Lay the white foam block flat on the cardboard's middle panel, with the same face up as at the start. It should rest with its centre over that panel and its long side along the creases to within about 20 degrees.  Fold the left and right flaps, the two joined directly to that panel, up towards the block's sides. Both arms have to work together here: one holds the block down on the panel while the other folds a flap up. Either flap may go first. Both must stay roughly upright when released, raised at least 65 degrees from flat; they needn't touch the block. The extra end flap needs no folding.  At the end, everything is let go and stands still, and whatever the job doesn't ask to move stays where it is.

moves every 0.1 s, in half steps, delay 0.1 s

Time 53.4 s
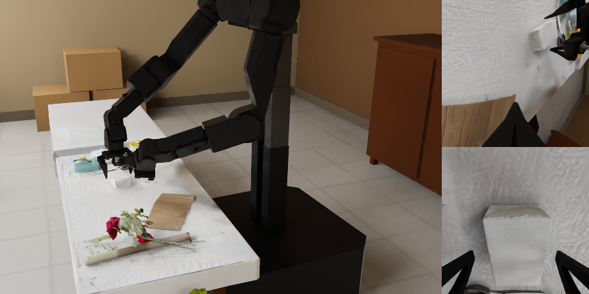C519 R399687694500600500414500448095e432585734 L430663641475573564495433574000e519609612

R497510501
R497510501
R494512499
R497514497
R496508498
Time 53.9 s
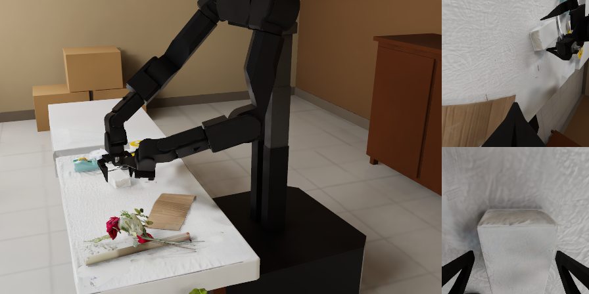C519 R399690694500600500414500448095e432585730 L430663641475573564495433574000e519609612

R497502501502500501494
R495498502502500501494
R495498498500500500488
R494498499502500501488
R495498498502498501488
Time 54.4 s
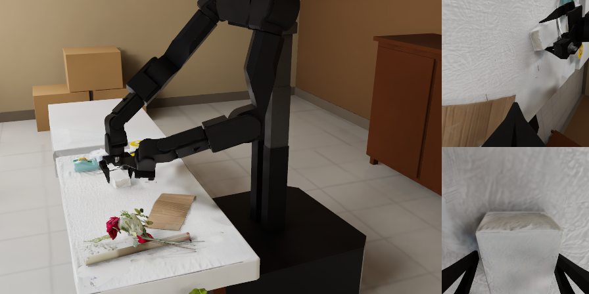C519 R399691694501600500414501449085e432585728 L430663641475573564495433574000e519609612

R498498495500498500488
R501500498500500500488
R500500500500500500488
R502500501500500500488
R499500502500500500488
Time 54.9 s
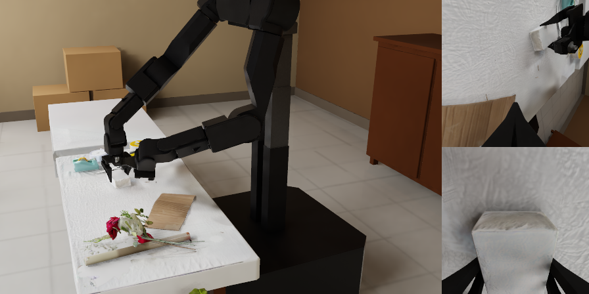C519 R398691694500600501414501448061e432585727 L430663641475573564495433574000e519609612

R500500500500500500488
R499500502500500500494
R500500500500500500494
R499500502500500500494
R500500500500500500504
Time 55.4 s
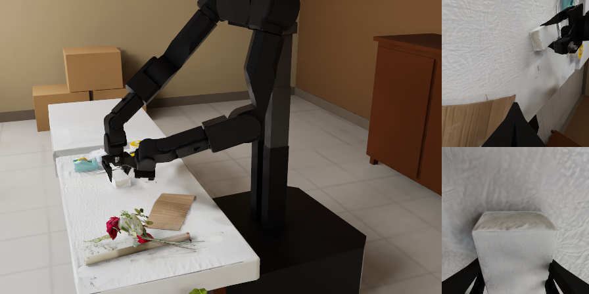C519 R398691694500600501414501448058e432585728 L430663641475573564495433574000e519609612

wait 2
R500490500
R499480502
R502462495496508500500
R501450498495516502500
R511450500495526502500
R521452496494534499500
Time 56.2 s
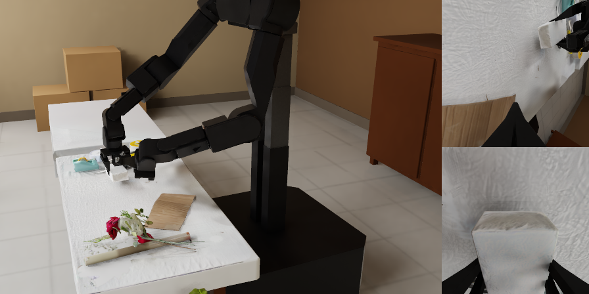C519 R397683695499600503410501456058e433586735 L430663641475573564495433574000e519609612

R525462494492536499500
R521468498493536501500
R513482501495522502500
R506494501495506502500
R497496501
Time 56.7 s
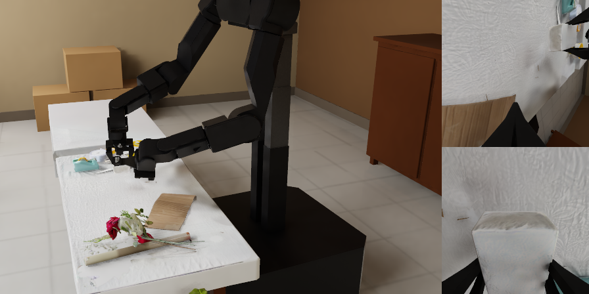C519 R402676694501600501402501480058e443593745 L430663641475573564495433574000e519609612

R497496503
R498496504
R498496504
R498498504
R502500505
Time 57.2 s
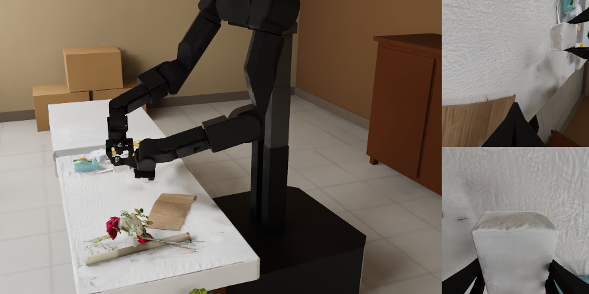C519 R402675694500600500402500480058e443593745 L430663641475573564495433574000e519609612

R503502503
hold
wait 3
B501506499
B500511497
B499515496
